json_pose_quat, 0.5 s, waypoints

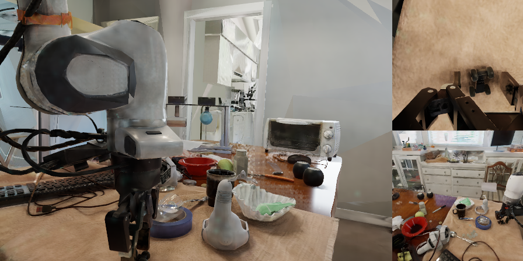R 360 -31 24, 1 0 -100, 82 58 1, 48. Camera 159 -368 262, 69 72 -10, 73 -69 4
{"arm": {"position": [0.360, -0.031, 0.024], "rotation": [0.003, 0.460, 0.888, 0.002], "gripper": 0.048}}

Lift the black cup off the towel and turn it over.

{"arm": {"position": [0.365, -0.031, 0.124], "rotation": [-0.045, 0.474, 0.878, 0.045]}}
